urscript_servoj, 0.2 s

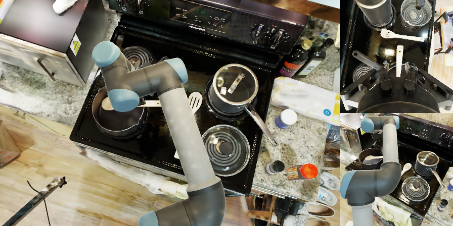R joints -144 -49 39 -72 -105 119, 546 491 242, 4 -28 -96, -99 -15 0, 50. Camera 213 288 1211, 29 9 -95, 30 -96 0
servoj([-2.5071, -0.8533, 0.6791, -1.2564, -1.8250, 2.0721])
rq_move(106)

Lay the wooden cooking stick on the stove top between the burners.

servoj([-2.4771, -0.8365, 0.7738, -1.2500, -1.9682, 2.1703])
